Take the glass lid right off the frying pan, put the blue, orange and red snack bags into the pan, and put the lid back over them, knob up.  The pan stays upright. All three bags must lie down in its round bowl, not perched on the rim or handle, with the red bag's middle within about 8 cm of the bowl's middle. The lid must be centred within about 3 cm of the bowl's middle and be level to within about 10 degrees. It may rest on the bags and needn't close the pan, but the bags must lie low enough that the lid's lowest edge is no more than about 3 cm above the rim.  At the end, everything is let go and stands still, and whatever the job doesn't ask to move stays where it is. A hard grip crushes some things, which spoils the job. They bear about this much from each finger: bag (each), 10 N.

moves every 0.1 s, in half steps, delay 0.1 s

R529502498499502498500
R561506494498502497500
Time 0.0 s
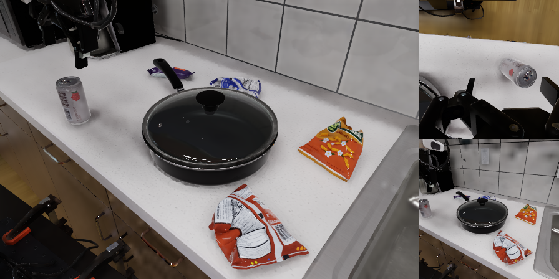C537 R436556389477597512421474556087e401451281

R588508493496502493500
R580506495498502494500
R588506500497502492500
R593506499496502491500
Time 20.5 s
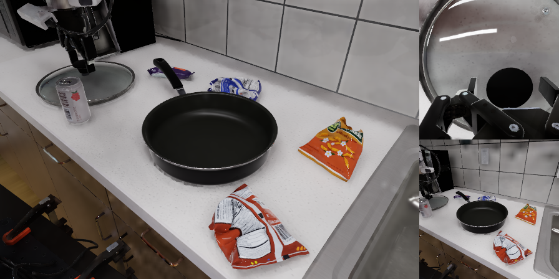C537 R414592457500600500426500567084e417467353

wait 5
R502482499
R500464500
R506436498
R509414499
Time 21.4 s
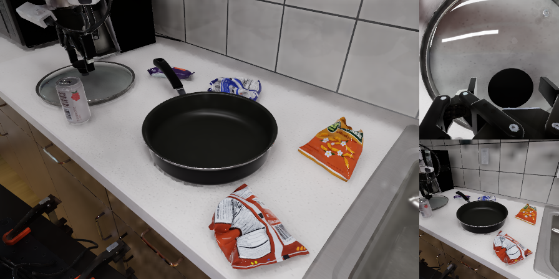C537 R414590457501600499426501567084e416467352

R533424485501498502500
R555444474499494503500
R559470469501492504500
R566488459499488506500
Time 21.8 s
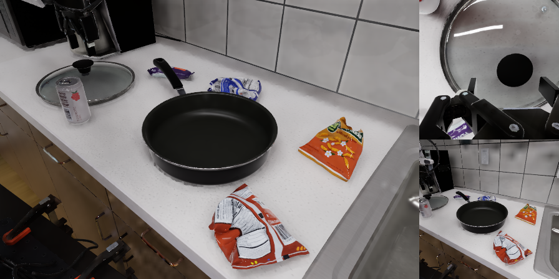C537 R419579455503600500426503567084e416463347

R570496454500486507500
R573498450501484509500
R553496463503486508500
R554494465503484508500
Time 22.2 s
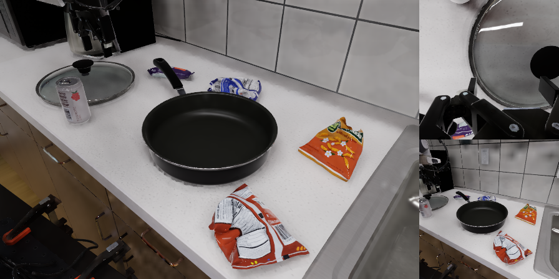C537 R431578449504600498422504563084e419460343

R555494467505482508500
R564494463505478508500
R552494471505482508500
R558494472507482507500
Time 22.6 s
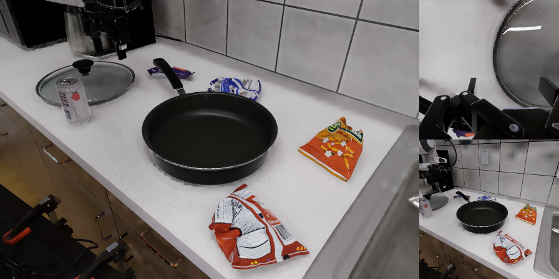C537 R441578442503600496418505556084e420458339

R560494471507480507500
R567494468507476507500
R554496477509480506500
R556496476509480506500
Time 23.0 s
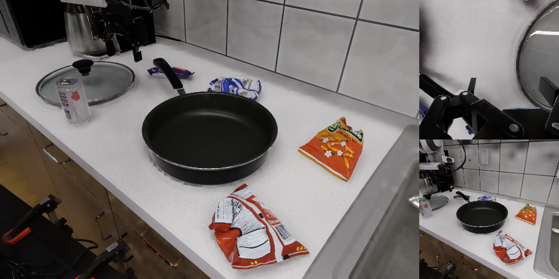C537 R452577436503600496413505549084e422457336

R559496473509478506500
R569496470509474506500
R555496478509480506500
R560498478509478506500
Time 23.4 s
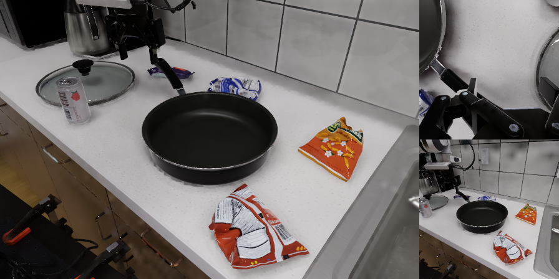C537 R462576430503600496409504540084e424456333

R561498477509476506500
R571498473509472506500
R557498482510478505500
R561500480510476505500
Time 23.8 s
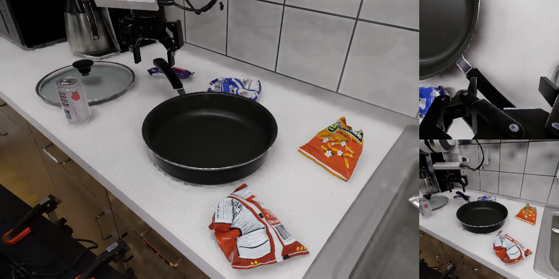C537 R472576425502600495405503530084e426455331

R564500477509474503500
R574500474509472503500
R560500482509478503500
R562500481509476503500
